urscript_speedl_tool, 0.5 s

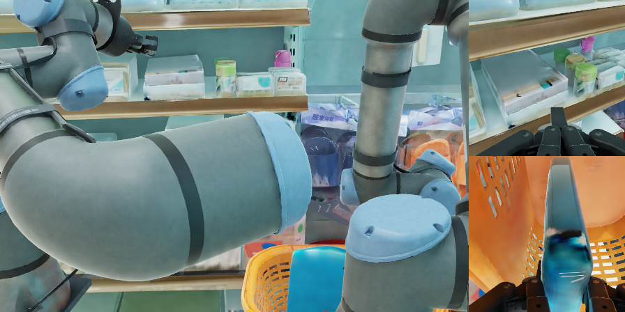R 268 637 953, -54 84 3, -17 -8 -98, 31. L -173 150 988, 37 35 86, 92 0 -39, 0. Camera 1367, 0 36 93, 100 0 0

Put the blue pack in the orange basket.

speedl(in_tool([0.005, -0.001, 0.009, 0.00, 0.00, 0.00]), a=5) # right
rq_move(217) # right
speedl(in_tool([0.000, 0.000, 0.000, 0.00, 0.00, 0.00]), a=5) # left
rq_move(255) # left
